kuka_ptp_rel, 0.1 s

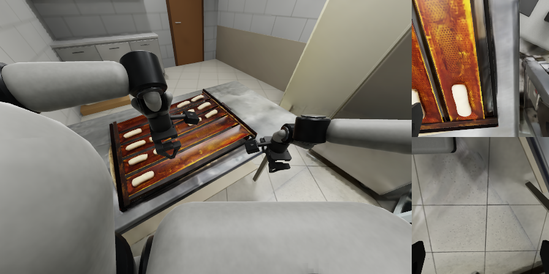R joints -55 74 -73 -140 -7 57 -57, 361 -192 123, 3 -2 -100, 100 -1 3, 89. L joints -67 73 -60 -144 35 83 -45, 347 183 232, 0 -1 -100, -91 -41 0, 90. Torso joints 680. Base. Camera 64 59 568, 69 0 -72, 0 -100 0

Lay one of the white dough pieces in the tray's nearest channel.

L: GRIP(89.4)
SET_base({forward 4.6, left 1.5, turn_left -0.31})
